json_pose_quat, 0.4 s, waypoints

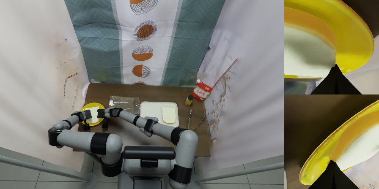R 416 349 29, 32 56 -76, -30 83 48, 0. L 395 461 42, 43 23 -87, -34 94 7, 0. Camera -120 32 1186, 53 -1 -85, 0 -100 1
{"right": {"position": [0.416, 0.349, 0.029], "rotation": [0.203, -0.099, 0.934, 0.277], "gripper": 0.000}, "left": {"position": [0.395, 0.461, 0.042], "rotation": [0.240, -0.160, 0.954, 0.078], "gripper": 0.000}}

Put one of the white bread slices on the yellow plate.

{"right": {"position": [0.419, 0.336, 0.027], "rotation": [0.202, -0.092, 0.933, 0.285]}, "left": {"position": [0.387, 0.469, 0.033], "rotation": [0.234, -0.149, 0.958, 0.067]}}
